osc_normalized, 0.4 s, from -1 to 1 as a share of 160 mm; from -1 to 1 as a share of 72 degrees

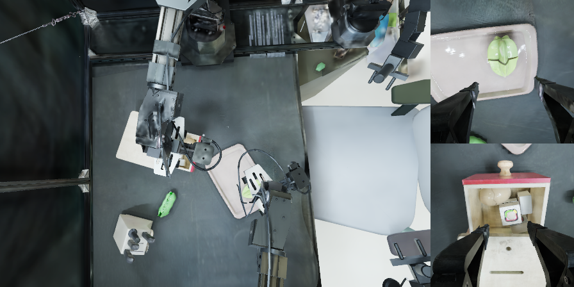R 102 -76 135, -11 1 -99, 30 95 -3, 44. L -117 65 98, 1 1 -100, -40 91 1, 69. Camera -1 -1 810, -1 -12 -99, -100 7 0

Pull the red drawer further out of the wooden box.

[-0.123, 0.051, -0.187, -0.025, -0.091, -0.011, -0.25, -0.029, -0.013, -0.179, 0.001, 0.000, 0.015, -1.00]
